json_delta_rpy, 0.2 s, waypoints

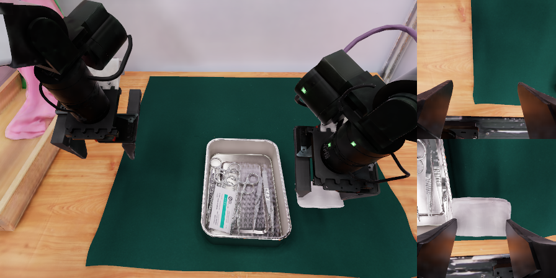R 204 -191 101, 43 -3 -90, -7 -100 0, 64. L 265 184 131, 36 1 -93, 1 -100 -1, 86. Camera -69 -10 494, 71 2 -70, 2 -100 -1

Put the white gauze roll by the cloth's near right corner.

{"right": {"position": {"x": 2.6, "y": -31.3, "z": -26.9}, "rotation": {"roll": 0.1, "pitch": 1.6, "yaw": 3.1}, "grip": 0.62}, "left": {"position": {"x": -0.1, "y": 0.3, "z": 0.0}}}
